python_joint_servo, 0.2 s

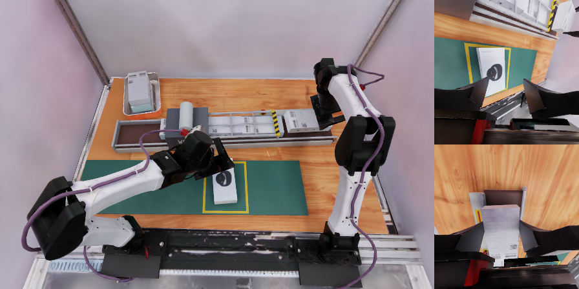R joints 1 127 115 -70 25 83, 461 -334 98, 12 -42 -90, -99 -13 -7, 79. L joints -46 75 44 -14 -3 -59, 233 36 117, 53 -46 -71, 8 -80 59, 86. Camera -111 20 855, 50 4 -86, 5 -100 -2
right.servo_j([0.025, 2.213, 2.011, -1.228, 0.435, 1.454])
right.gripper.move(0.079)
left.servo_j([-0.803, 1.312, 0.772, -0.242, -0.060, -1.037])
left.gripper.move(0.086)

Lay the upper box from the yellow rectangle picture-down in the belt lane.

right.servo_j([0.023, 2.288, 2.148, -1.393, 0.504, 1.497])
right.gripper.move(0.067)
left.servo_j([-0.836, 1.328, 0.742, -0.306, -0.165, -1.036])
